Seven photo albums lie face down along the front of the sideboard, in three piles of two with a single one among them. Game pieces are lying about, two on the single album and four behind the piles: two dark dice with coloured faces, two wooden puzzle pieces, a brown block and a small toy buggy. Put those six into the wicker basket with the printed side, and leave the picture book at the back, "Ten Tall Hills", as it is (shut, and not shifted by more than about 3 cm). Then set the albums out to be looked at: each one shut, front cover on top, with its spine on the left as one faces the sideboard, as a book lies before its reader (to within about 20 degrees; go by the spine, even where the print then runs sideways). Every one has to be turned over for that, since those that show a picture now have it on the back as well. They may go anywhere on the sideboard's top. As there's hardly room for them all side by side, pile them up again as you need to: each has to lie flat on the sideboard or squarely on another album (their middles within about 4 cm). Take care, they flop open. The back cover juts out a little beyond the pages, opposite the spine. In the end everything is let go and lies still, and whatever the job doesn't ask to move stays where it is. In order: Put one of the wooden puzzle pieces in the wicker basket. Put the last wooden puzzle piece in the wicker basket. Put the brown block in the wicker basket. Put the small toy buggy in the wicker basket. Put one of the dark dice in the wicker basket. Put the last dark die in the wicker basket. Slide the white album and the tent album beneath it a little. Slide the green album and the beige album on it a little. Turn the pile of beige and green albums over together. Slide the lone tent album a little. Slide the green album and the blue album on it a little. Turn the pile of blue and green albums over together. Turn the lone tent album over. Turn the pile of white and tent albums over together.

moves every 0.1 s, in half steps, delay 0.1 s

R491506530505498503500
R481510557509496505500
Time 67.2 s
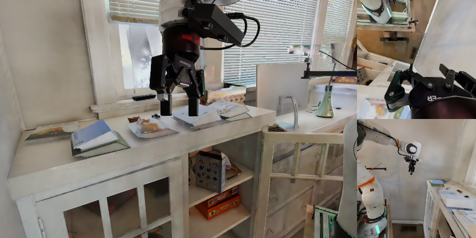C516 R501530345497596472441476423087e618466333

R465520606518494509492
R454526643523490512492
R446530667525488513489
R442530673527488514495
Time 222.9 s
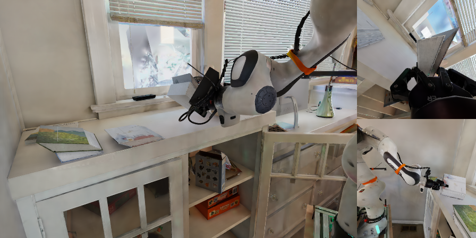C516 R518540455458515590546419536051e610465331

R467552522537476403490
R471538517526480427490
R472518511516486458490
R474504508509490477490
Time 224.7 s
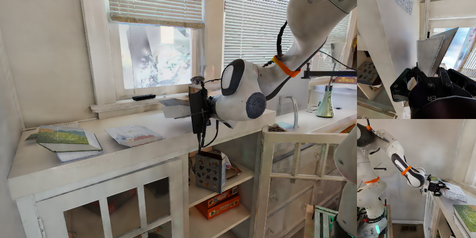C516 R513549458457521588491402519051e601465338

R493534512497492501490
R491546518494490501490
R489540521490492501514
R490530524486498500500
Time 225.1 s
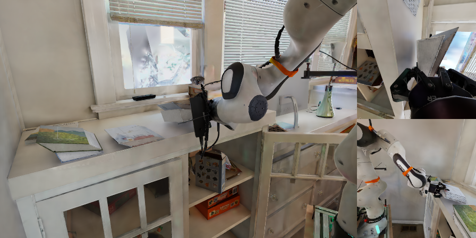C516 R512553459453523586487403519051e600465340

R487522525479500496520
R485528524471500489515
R493532512471500487517
R501536503472502488511
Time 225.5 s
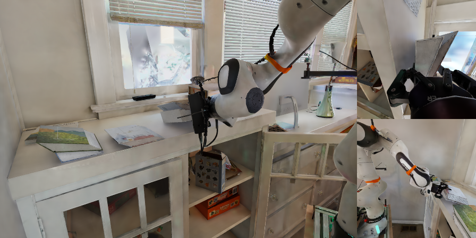C516 R511553462453530583484405526072e599465344

R518536471479502492509
R533536443485502493500
R548530419490504496500
R559522400494504499500
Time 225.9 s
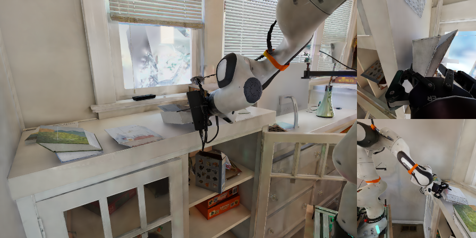C516 R511555461454539580480408533082e599465344

R557496385492514509500e573508390
R552474377489522517500e579516365
R543450374486530527500
R540440374483536532500
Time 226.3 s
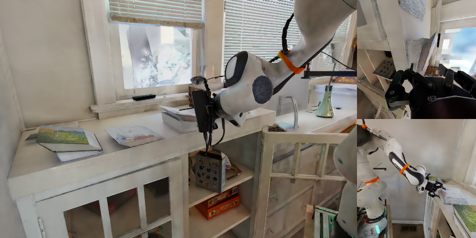C516 R516553449457540581487409538082e605465332

R539456395485532528500
R542474420489526521500
R545500450493518512500
R540518473492512505500e502526443
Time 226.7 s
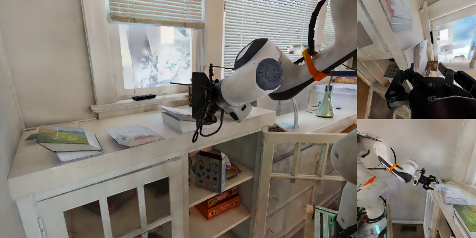C516 R517542435462538584506410544082e610470313

R533528485493508500500
R525532490491506499500
R520532491491504499500
R517532492491504499500
